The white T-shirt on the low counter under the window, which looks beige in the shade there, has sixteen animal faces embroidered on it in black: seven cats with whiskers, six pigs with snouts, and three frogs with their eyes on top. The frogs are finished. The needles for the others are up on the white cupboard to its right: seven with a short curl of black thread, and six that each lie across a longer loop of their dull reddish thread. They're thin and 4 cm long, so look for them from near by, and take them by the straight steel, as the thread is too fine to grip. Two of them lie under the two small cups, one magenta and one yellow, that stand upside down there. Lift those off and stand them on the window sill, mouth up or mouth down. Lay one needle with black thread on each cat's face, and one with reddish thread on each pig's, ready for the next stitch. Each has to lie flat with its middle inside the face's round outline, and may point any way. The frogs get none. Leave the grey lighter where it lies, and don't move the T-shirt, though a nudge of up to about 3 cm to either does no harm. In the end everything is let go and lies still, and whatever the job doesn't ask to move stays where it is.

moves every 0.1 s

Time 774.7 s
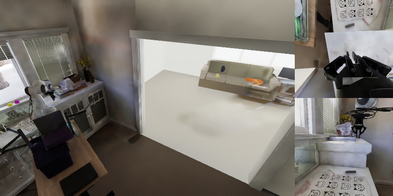C532 R118806727497600500416497555020e163702621

R511499501499501496500
R510499500499500496500
R506499499499500497500
R503499498
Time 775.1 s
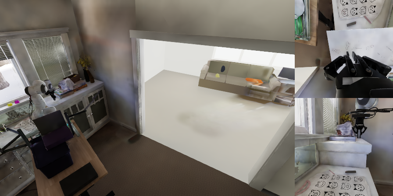C532 R120806727500600500417500555020e163702621

hold
hold
hold
hold
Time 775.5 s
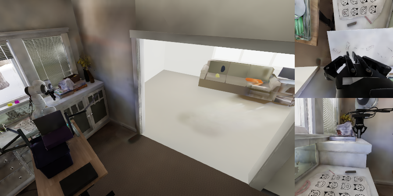C532 R120806727500600500417501555020e162702621

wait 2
R495507494
R491514488
R491522487
R492528488500499501500
